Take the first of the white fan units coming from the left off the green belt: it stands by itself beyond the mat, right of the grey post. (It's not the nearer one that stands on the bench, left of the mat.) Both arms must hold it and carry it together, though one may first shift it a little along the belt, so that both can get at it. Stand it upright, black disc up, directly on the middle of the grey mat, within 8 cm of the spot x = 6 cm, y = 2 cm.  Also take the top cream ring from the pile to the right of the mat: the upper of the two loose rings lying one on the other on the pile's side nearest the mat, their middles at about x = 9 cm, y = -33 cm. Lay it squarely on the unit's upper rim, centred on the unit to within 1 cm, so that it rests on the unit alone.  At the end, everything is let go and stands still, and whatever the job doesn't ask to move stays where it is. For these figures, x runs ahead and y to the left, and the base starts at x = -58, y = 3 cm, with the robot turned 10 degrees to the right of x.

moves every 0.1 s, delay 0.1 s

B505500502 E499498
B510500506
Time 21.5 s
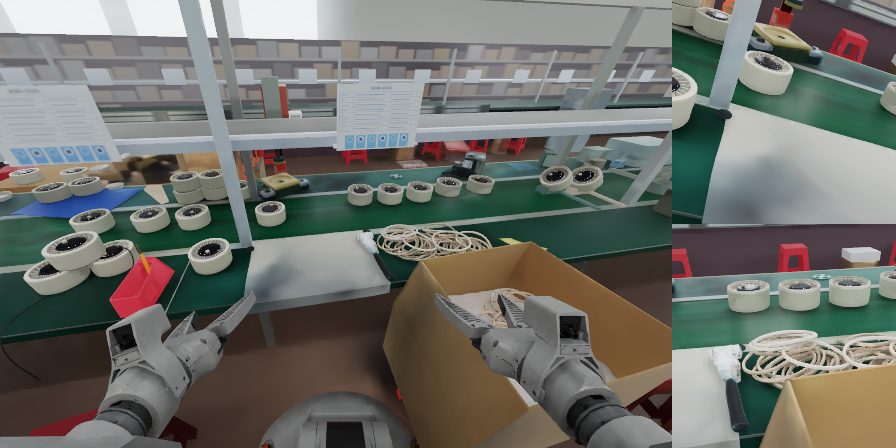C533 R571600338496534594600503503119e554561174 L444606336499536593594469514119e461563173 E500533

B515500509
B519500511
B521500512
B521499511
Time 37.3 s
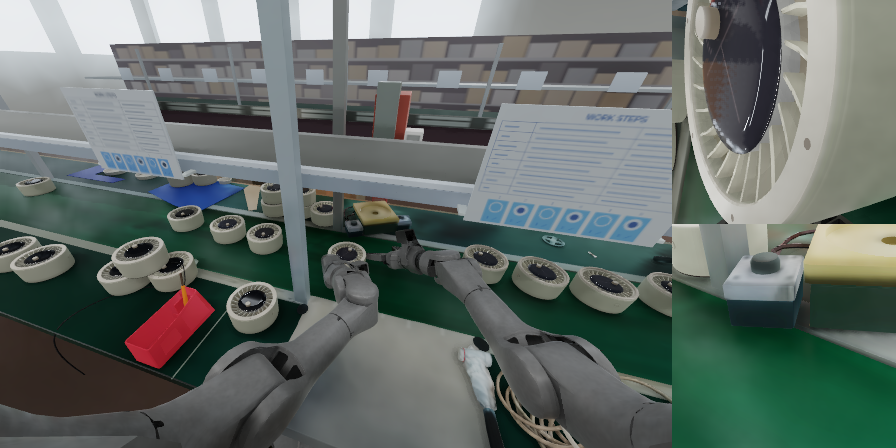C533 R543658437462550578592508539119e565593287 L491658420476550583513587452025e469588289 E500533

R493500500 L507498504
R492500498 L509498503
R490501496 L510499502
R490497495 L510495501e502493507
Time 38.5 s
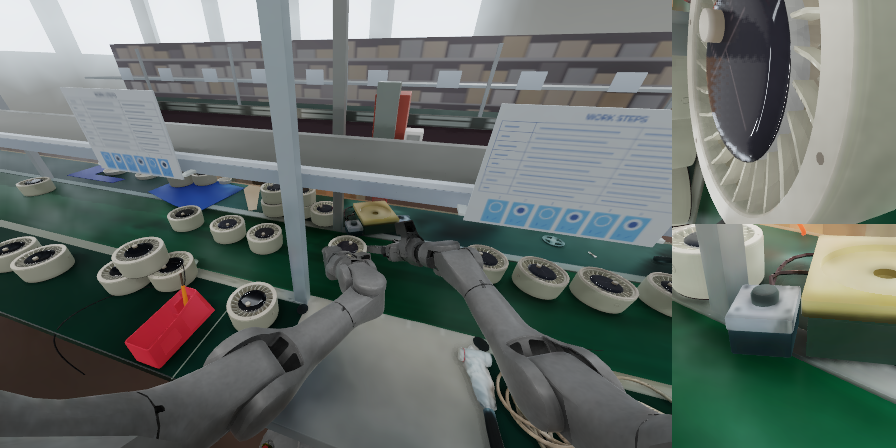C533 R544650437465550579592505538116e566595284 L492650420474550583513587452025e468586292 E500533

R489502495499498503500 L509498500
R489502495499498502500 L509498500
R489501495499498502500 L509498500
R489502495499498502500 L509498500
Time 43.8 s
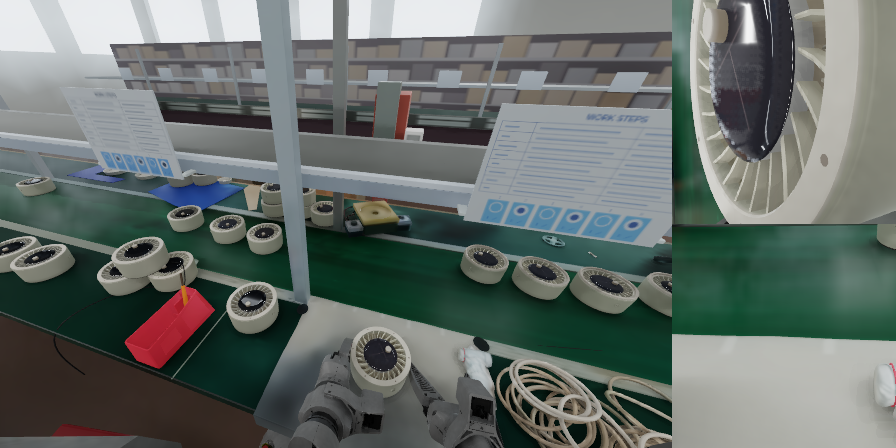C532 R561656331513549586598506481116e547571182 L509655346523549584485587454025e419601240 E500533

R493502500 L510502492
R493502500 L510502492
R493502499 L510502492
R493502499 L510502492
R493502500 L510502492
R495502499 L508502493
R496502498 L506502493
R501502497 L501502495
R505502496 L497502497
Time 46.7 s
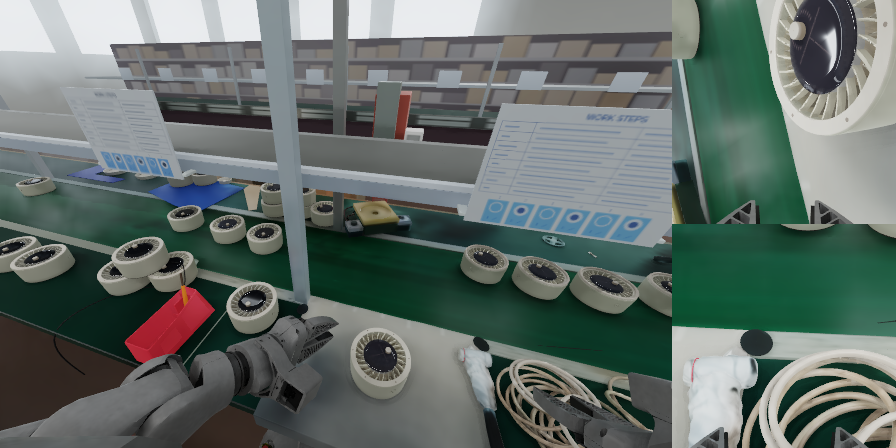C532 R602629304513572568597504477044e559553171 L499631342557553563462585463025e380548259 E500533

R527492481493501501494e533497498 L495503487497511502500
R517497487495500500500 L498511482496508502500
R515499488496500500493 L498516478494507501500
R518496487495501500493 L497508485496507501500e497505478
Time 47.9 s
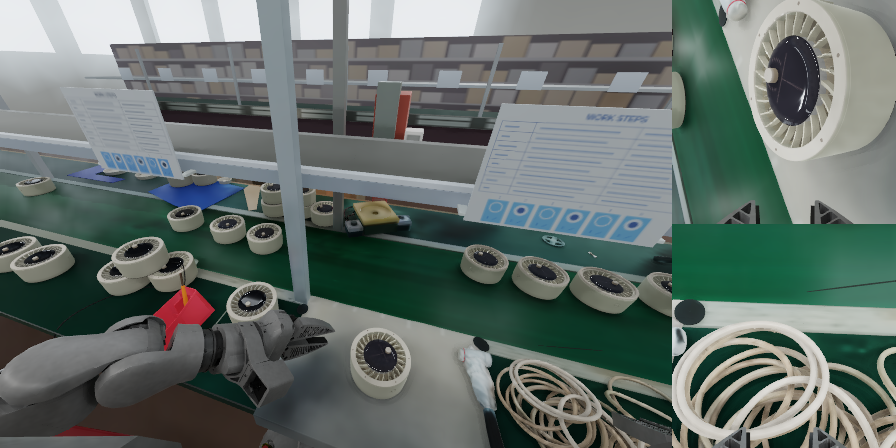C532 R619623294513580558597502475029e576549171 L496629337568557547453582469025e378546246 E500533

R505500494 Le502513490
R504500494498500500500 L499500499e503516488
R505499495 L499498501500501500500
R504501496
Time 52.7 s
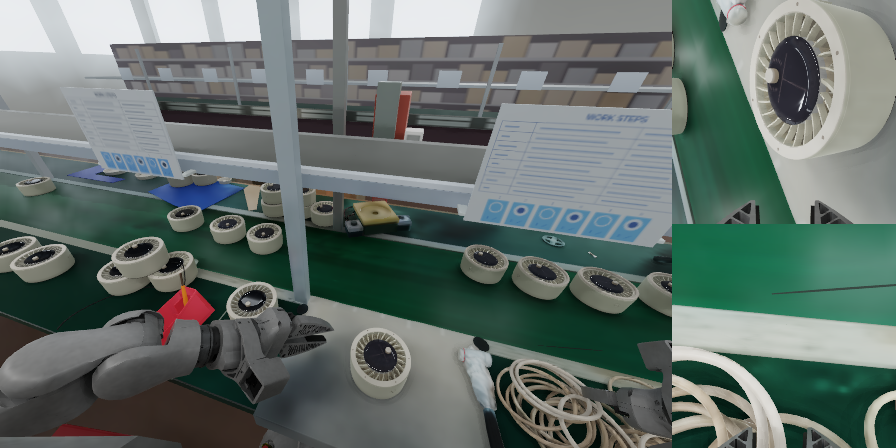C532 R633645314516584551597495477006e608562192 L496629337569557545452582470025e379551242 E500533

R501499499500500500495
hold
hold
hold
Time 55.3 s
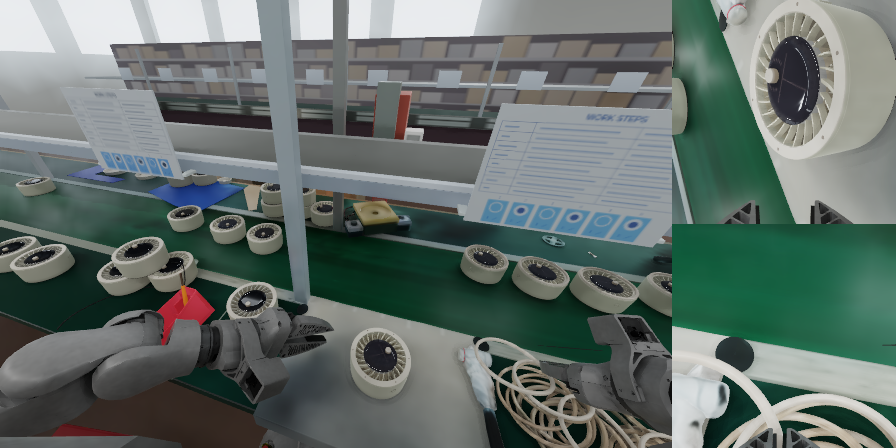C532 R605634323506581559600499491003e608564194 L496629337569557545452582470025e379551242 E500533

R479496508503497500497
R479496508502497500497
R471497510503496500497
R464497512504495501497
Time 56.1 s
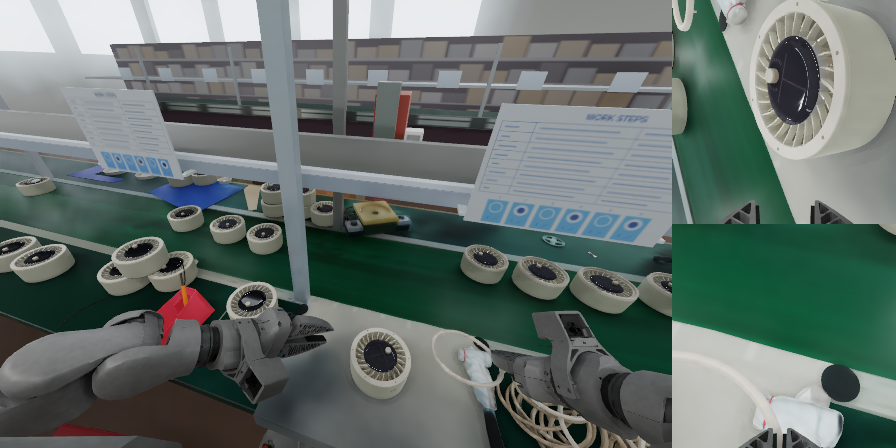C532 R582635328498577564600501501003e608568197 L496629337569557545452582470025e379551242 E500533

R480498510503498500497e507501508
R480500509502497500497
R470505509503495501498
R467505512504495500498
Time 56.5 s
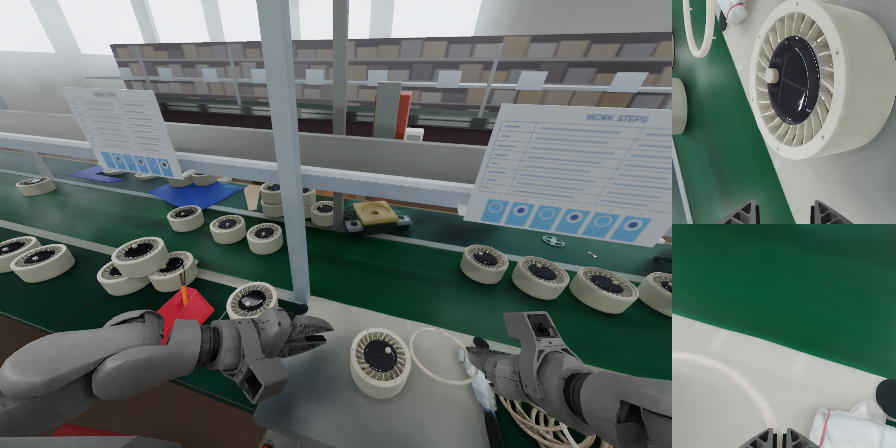C532 R571636332494574567600502507003e610570201 L496629337569557545452582470025e379551242 E500533

R479502509503497500498
R482500512504498500498
R472505510503497501498
R470503512503496500498
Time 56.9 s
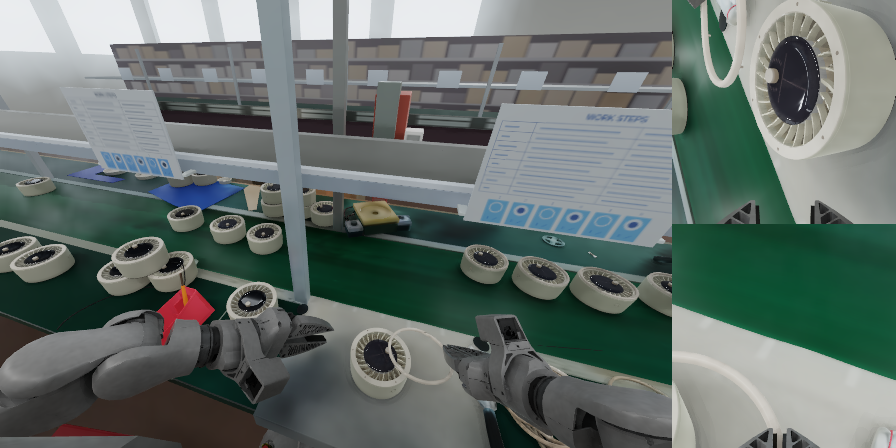C532 R559639334490572568599503512003e610574205 L496629337569557545452582470025e379551242 E500533

R482499512503497500498
R486499512504498500498e495512507
R483502508503498500498e491513505
R484501507502498501498
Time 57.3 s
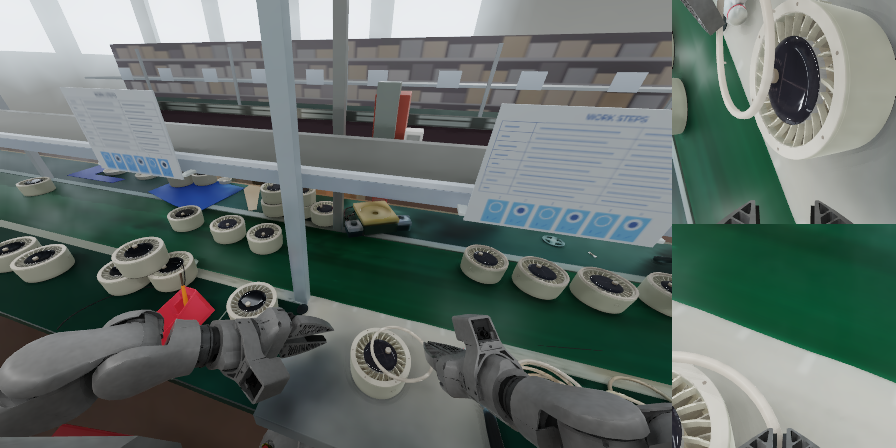C532 R551640337487570570599503516003e609578209 L496629337569557545452582470025e379551242 E500533

R489501506
R491502505501498500498
R495501505
R494501502e491508499
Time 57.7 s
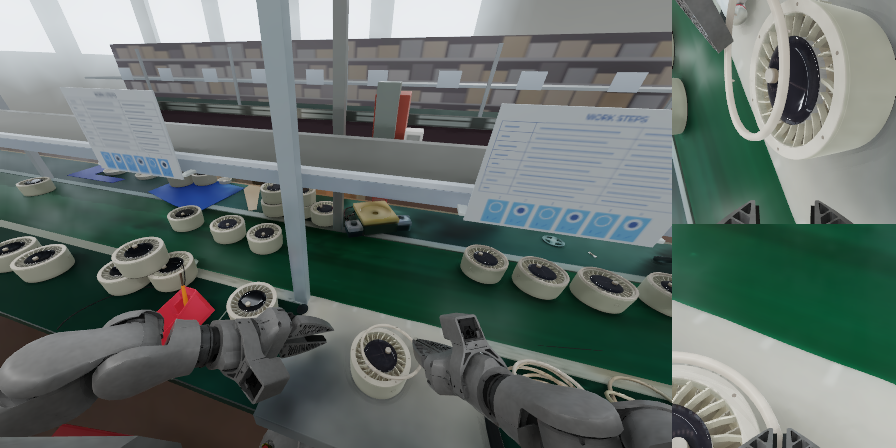C532 R547641338485569571598503518003e608582211 L496629337569557545452582470025e379551242 E500533

R494501502e489509498
R493501502501499500498
R495500503
R495501502
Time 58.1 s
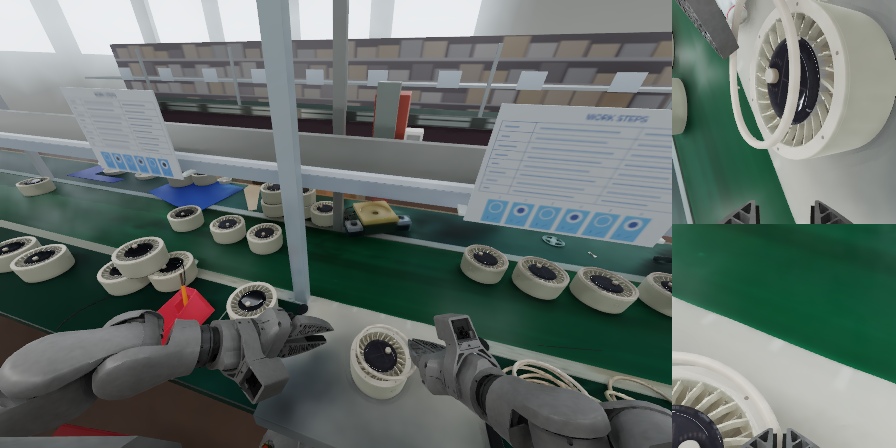C532 R545641339484569571598503519003e605584211 L496629337569557545452582470025e379551242 E500533

R496500503
R499500502e493504497
Re494502496
hold
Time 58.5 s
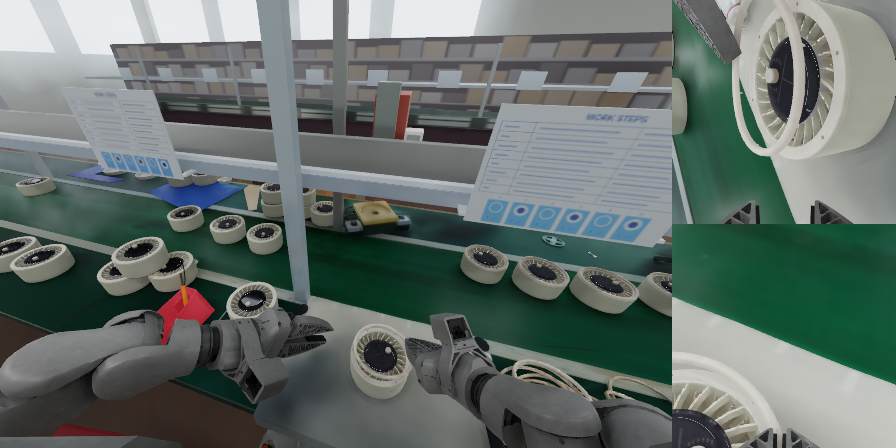C532 R544642339485568571598503519003e604585212 L496629337569557545452582470025e379551242 E500533

hold
hold
R499501502503499497498
R499502504506499495498
R498504504506500496498
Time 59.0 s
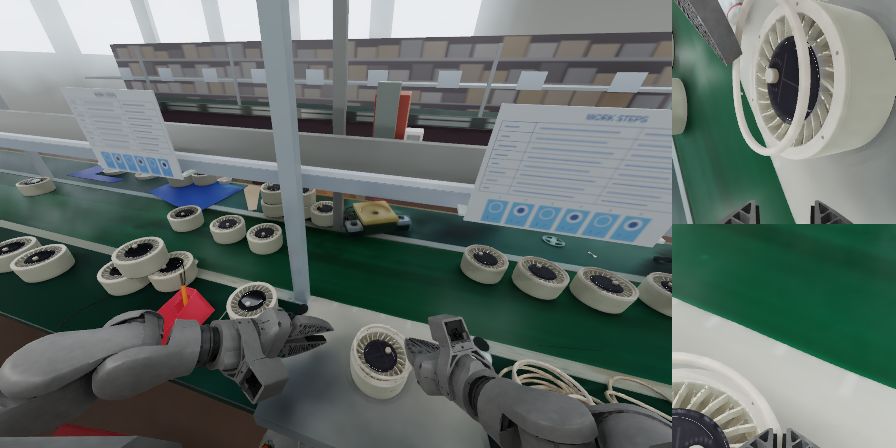C532 R544642340487566574598498520003e603585211 L496629337569557545452582470025e379551242 E500533

R499506502505500497498e495499492
R500505502504500497498e492501492
R499506499
R499506499
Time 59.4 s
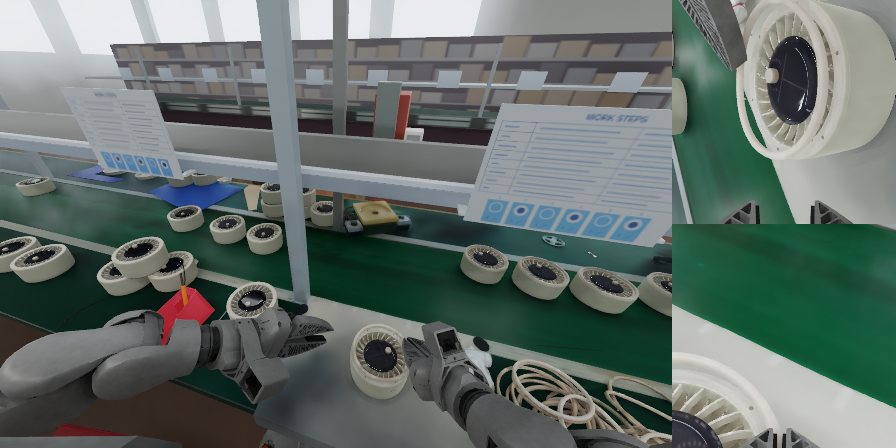C532 R544644341489562578598492520003e603584209 L496629337569557545452582470025e379551242 E500533

R499504500
R499503500
R499502500e493502495
Re493502495
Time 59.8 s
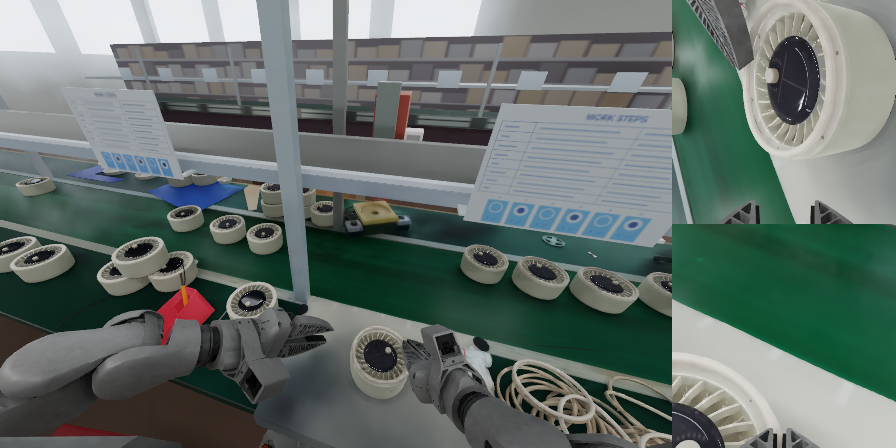C532 R543644342489562578598492520003e602584208 L496629337569557545452582470025e379551242 E500533

R500503498
R501502499
hold
hold
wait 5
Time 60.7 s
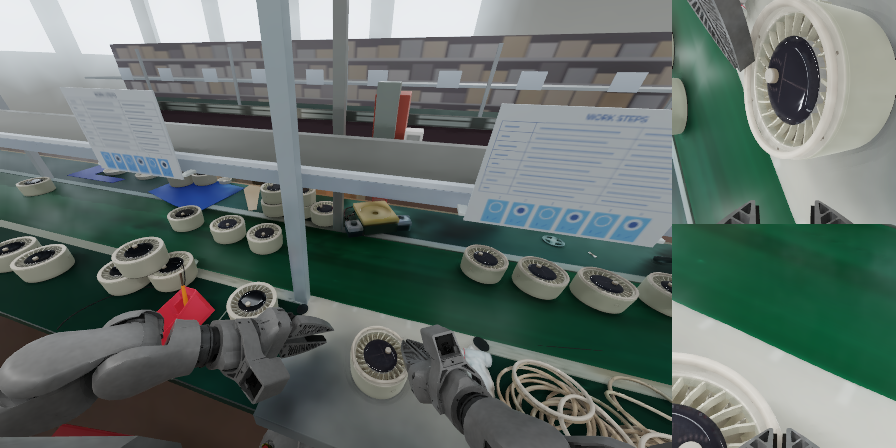C532 R543645341489562578598493520003e601585207 L496629337569557545452582470025e379551242 E500533

R500500500500500500520
R500500500500500500520
R500500500500500500514
hold
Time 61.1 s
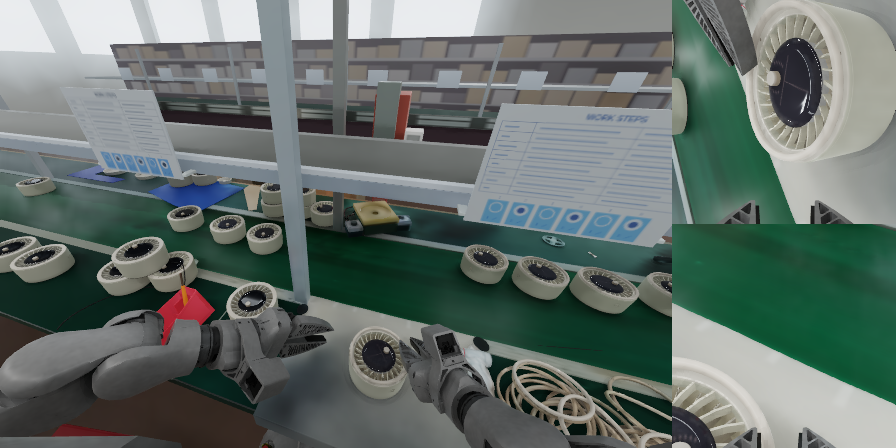C532 R544645341489562578598492520020e601585207 L496629337569557545452582470025e379551242 E500533

R499501499
R499501499
R499501499
R499496499
R499492499
R503479499
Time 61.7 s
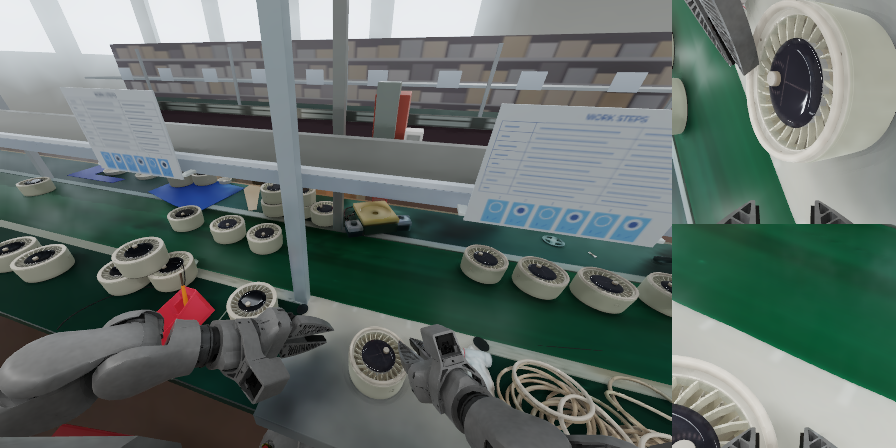C532 R543644341488562577598493520020e601585207 L496629337569557545452582470025e379551242 E500533

R506469499
R511467497e493499492
R516467496e493497489
R514476493
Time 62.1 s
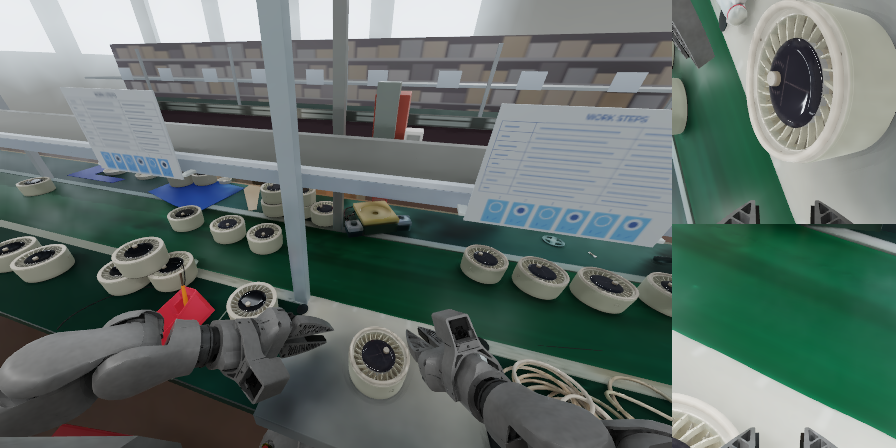C532 R548631341489562578598492519020e600584205 L496629337569557545452582470025e379551242 E500533

R513482494
R507491496
R501497497
hold
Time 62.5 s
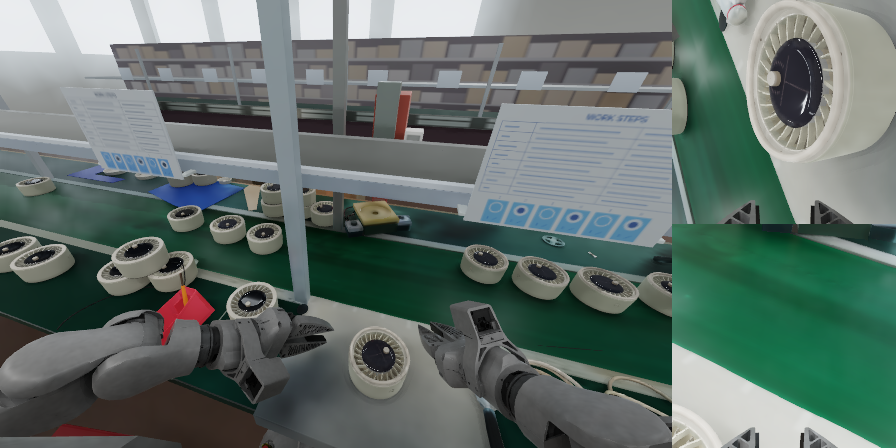C532 R551626339489562578598493520020e600582203 L496629337569557545452582470025e379551242 E500533

hold
hold
hold
hold
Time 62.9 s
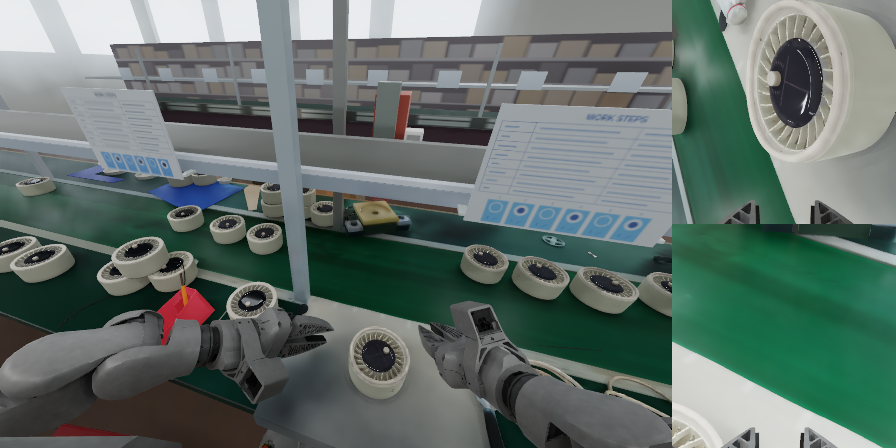C532 R551626339489562578598493520020e600582202 L496629337569557545452582470025e379551242 E500533

hold
hold
hold
hold
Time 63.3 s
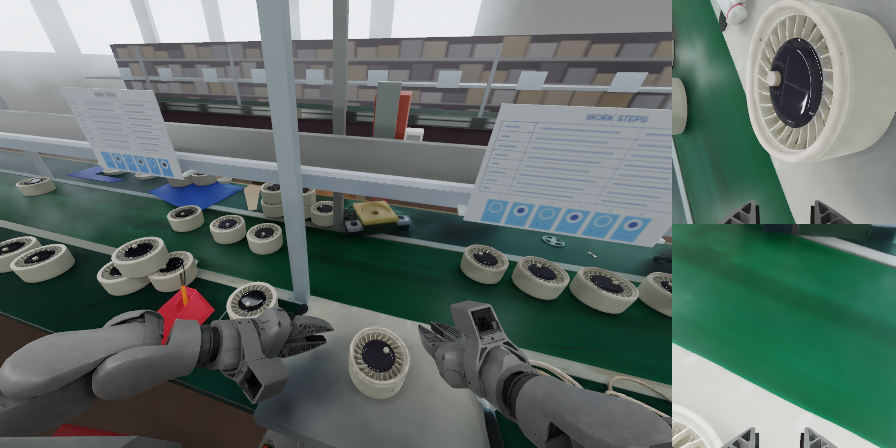C532 R551626339489562578598492520020e600582202 L496629337569557545452582470025e379551242 E500533

hold
hold
hold
hold
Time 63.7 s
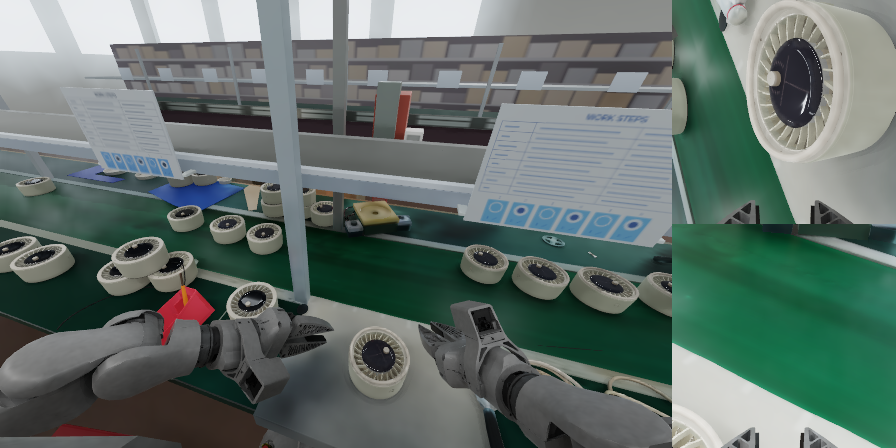C532 R551626339489562578598492520020e600582202 L496629337569557545452582470025e379551242 E500533

done
